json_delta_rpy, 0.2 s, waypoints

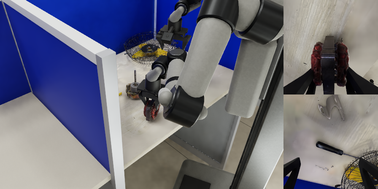R 307 -170 172, 0 0 -100, 100 4 0, 89. L 288 96 61, 1 1 -100, -100 0 -1, 39. Camera 0 807 715, 33 -71 -62, -91 -42 0

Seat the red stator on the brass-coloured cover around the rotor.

{"right": {"position": {"x": -1.8, "y": 1.0, "z": -1.0}}, "left": {"position": {"x": -3.7, "y": -4.8, "z": -4.0}, "rotation": {"roll": -0.7, "pitch": 0.3, "yaw": 0.2}, "grip": 0.00}}
